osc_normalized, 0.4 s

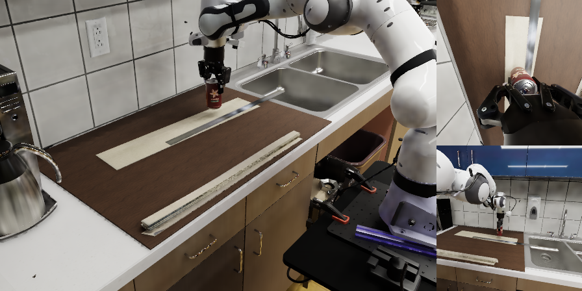R 760 -132 296, 0 0 -100, -100 4 0, 58. Camera -171 959 881, 56 -67 -50, -77 -64 0

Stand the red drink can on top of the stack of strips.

[-0.312, 0.134, 0.002, 0.000, 0.000, 0.000, 0.57]
